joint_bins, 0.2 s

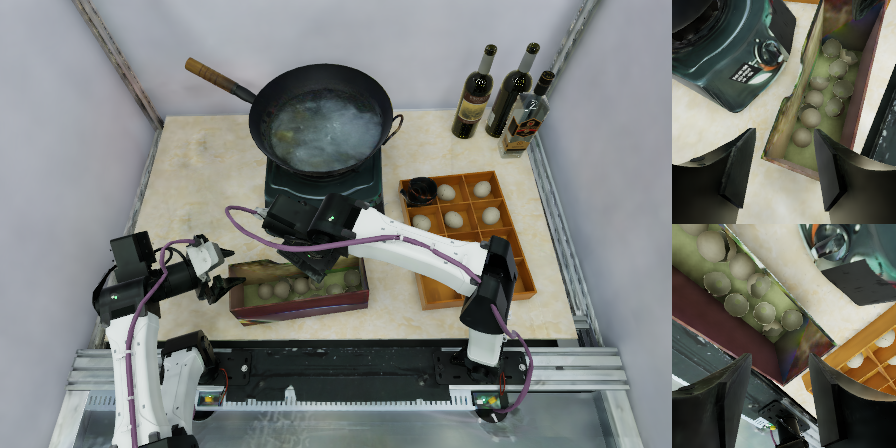R joints 68 104 105 -71 16 9, 187 29 193, 35 20 -91, 79 -58 18, 53. L joints 17 37 41 -61 64 65, 169 212 197, 49 -79 -37, -87 -46 -18, 57. Camera -154 -25 959, 48 3 -88, 0 -100 -4

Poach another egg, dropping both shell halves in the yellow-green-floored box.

111 115 112 130 117 117 154 110 143 132 168 125 102 168
